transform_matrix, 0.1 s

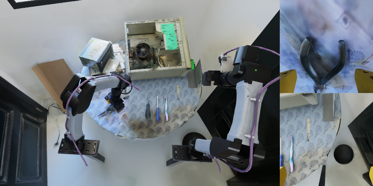R 275 -355 321, 49 -2 -87, -2 -100 1, 93. L 250 152 23, -19 18 -96, -68 -73 0, 67. Camera -136 -10 886, 50 0 -87, 5 -100 3
right matrix: 0.872 -0.018 0.490 0.275 -0.012 -1.000 -0.017 -0.355 0.490 0.009 -0.872 0.321; gripper: 0.093
left matrix: 0.707 -0.681 -0.189 0.250 -0.657 -0.732 0.182 0.152 -0.263 -0.005 -0.965 0.023; gripper: 0.067

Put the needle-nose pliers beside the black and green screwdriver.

right matrix: 0.871 -0.018 0.490 0.275 -0.011 -1.000 -0.017 -0.355 0.490 0.009 -0.871 0.321
left matrix: 0.708 -0.687 -0.163 0.255 -0.664 -0.726 0.177 0.152 -0.240 -0.017 -0.971 0.014; gripper: 0.069
